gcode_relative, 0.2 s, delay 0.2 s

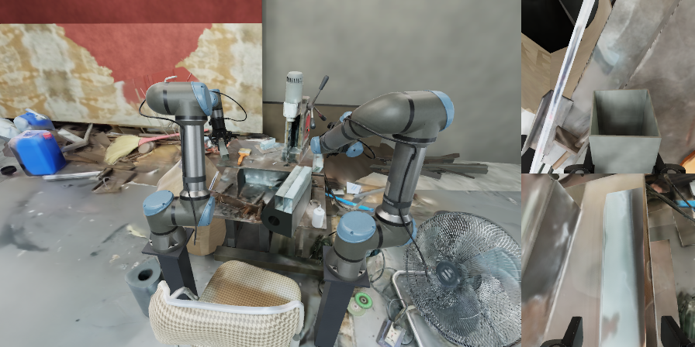R 586 -272 229, 47 26 -84, -1 -95 -30, 64. L 563 286 223, -27 -18 -95, 47 -88 3, 38. Camera -676 -146 906, 82 14 -55, 17 -99 0

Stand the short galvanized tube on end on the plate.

T1 G91 G1 X0.0 Y0.0 Z0.0 A0.0 B0.0 C0.0 S64.3
T2 G91 G1 X4.8 Y-1.7 Z5.1 A1.9 B-4.4 C-1.0 S0.0
